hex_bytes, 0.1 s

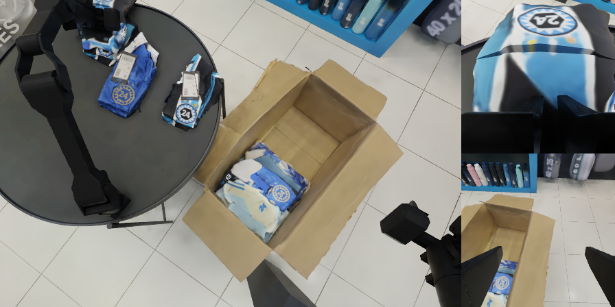R 368 466 0, 41 65 63, 85 -2 -53, 86. L -446 701 654, 0 81 59, 99 6 -8, 7. Camera 753, 0 97 26, 100 0 0

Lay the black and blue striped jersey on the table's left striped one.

8008008008008008000007F580180C800800800FFF
